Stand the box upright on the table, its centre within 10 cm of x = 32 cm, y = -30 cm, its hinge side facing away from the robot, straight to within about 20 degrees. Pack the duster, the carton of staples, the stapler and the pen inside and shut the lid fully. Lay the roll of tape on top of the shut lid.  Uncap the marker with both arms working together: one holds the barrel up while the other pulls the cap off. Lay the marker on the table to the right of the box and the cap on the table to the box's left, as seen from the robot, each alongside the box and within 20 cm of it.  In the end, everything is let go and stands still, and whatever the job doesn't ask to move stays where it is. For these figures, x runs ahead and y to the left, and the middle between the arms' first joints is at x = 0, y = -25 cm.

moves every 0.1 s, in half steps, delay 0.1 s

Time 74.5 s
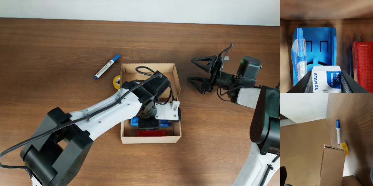C566 R544680355411512543504598479098 L513693311530595500499500400031

L502498500500500500509
hold
hold
hold
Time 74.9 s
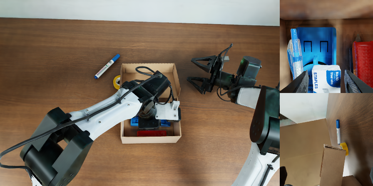C566 R544680355411512543504598479098 L513693311530595500499500400041

L504468506502500498500
L506440508506500496500
L513420515509500491500
L515396519511500487500
L511376515511500487500
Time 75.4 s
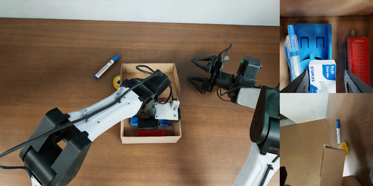C566 R544680355411512543504598479098 L512691309528596498499498400041

L513396515511500487500
L505394516513498489500
L493396508509496491500
L491396509509496491500
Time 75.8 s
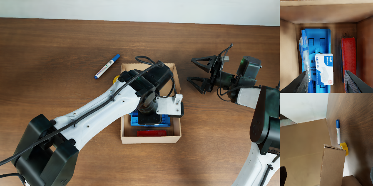C566 R544680355411512543504598479098 L512678309529596498499498400041

R482510501496500500500 L471410510511486491505
R462518502494502500500 L446432501508478494505
R452528501490502503500 L432452494502472498500
R438534500482502503500 L417470493500464500505
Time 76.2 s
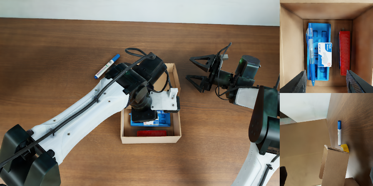C566 R542679356411512544505599484098 L506668309531595502504500400045

R434534504480504503500 L414478499502458498505
R452528505484504503500 L434480504504464498500
R463500514490506503500 L442478508508466498506
R469476524494506500500 L442482504506466500506
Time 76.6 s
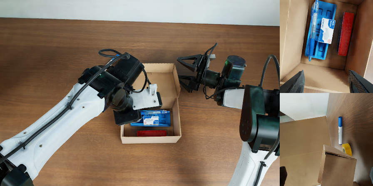C566 R532680357410512542504598482098 L495666309531595505521499402051

R468454532500506500500 L430484502504464500500
R474424530516502495500 L422480507506460500505
R486396527531502488500 L418480509506458500505
R495396520535502488500 L432482508506464500500
